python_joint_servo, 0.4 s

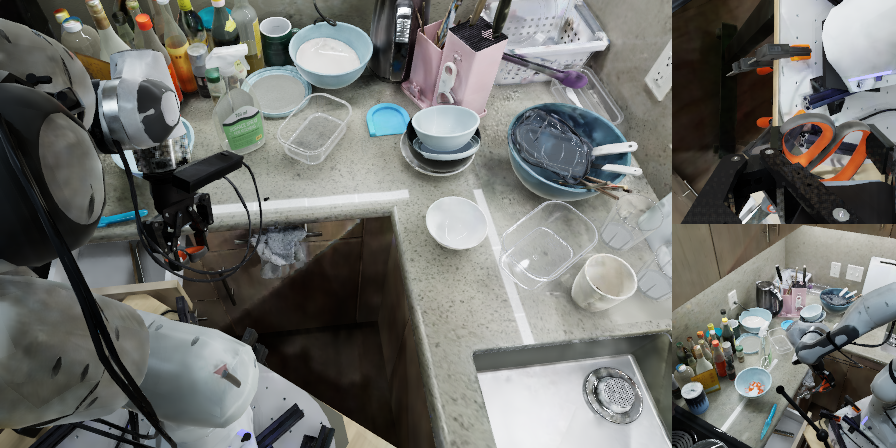R joints 15 -16 25 -152 4 105 -61, 190 153 141, -42 -38 -83, -89 -2 46, 68. Camera -38 -272 880, 47 27 -84, 49 -87 0
arm.servo_j([0.268, -0.281, 0.433, -2.658, 0.075, 1.826, -1.058])
arm.gripper.move(0.068)

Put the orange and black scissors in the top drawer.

arm.servo_j([0.349, -0.081, 0.615, -2.591, 0.016, 1.831, -0.752])
arm.gripper.move(0.027)
